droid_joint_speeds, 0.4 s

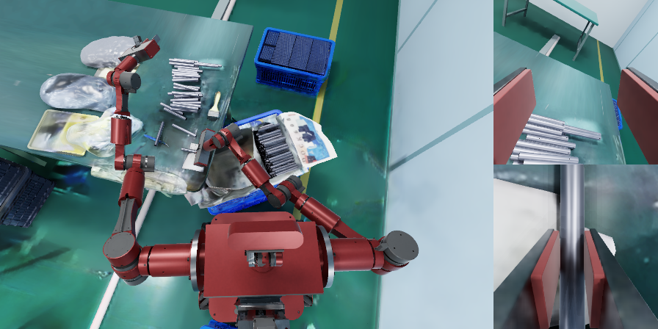R joints 164 -136 -80 -24 -9 73 -41, 486 267 25, 24 45 -86, 96 -23 14, 14. L joints -151 -79 106 -64 -32 47 -19, 894 426 309, 92 -30 -25, -16 -88 44, 50. Camera 1 35 1124, 35 0 -94, -3 -100 -1

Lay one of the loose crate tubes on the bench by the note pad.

[-0.01, -0.02, 0.10, 0.02, -0.10, -0.03, -0.02, 1.00, 0.00, 0.00, 0.00, 0.00, 0.00, 0.00, 0.00, 0.45]
